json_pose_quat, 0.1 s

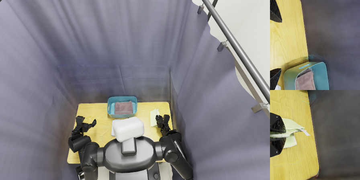R 383 -291 86, 81 4 -59, -9 -98 -19, 9. L 374 344 217, 77 -20 -61, -26 -97 -1, 92. Camera -120 -32 1437, 52 -4 -85, -9 -100 -2
{"right": {"position": [0.383, -0.291, 0.086], "rotation": [0.066, -0.887, 0.085, -0.450], "gripper": 0.009}, "left": {"position": [0.374, 0.344, 0.217], "rotation": [0.051, 0.888, -0.119, 0.440], "gripper": 0.092}}

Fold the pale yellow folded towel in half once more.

{"right": {"position": [0.380, -0.306, 0.070], "rotation": [0.090, -0.883, 0.097, -0.450], "gripper": 0.000}}
